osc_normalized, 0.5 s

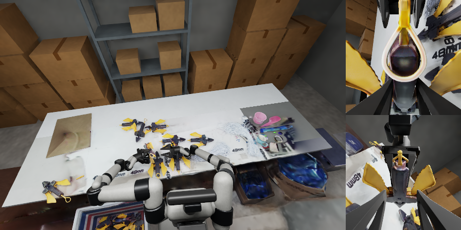R 389 132 203, -9 99 7, 62 0 79, 43. L 404 225 184, 52 -74 -43, -63 1 -78, 32. Camera -109 60 1234, 63 -2 -77, -7 -100 -2

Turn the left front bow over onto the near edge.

[0.000, -0.003, 0.000, -0.004, -0.004, 0.000, 0.03, -0.011, -0.003, -0.010, 0.000, 0.000, 0.000, 0.68]
